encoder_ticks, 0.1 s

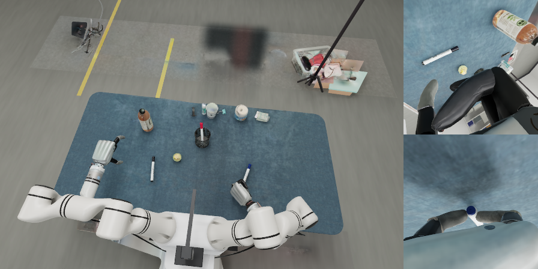R joints 20 -98 -25 -74 -95 86 -88, 275 -237 32, 61 -28 -74, 48 87 7, 12, tips 7 103 112, -8 119 141, -16 85 90, -29 92 71, -48 91 67. L joints -5 -61 -2 -99 90 86 1, 331 374 224, 43 -49 -75, 87 1 49, 103, tips 3 70 139, 11 162 138, 21 84 89, 45 91 98, 52 87 60. Camera -99 -32 1259, 47 3 -88, 10 -100 2
2271,928,1767,1209,970,3023,1049,12,7,103,112,-8,119,141,-16,85,90,-29,92,71,-48,91,67,1996,1355,2031,921,3070,3023,2056,103,3,70,139,11,162,138,21,84,89,45,91,98,52,87,60

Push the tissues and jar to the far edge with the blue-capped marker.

2263,926,1752,1214,962,3019,1028,0,7,103,112,-8,120,141,-16,85,90,-29,92,71,-48,91,67,1996,1355,2031,921,3070,3023,2056,103,3,70,139,11,162,138,21,84,89,45,91,98,52,87,60
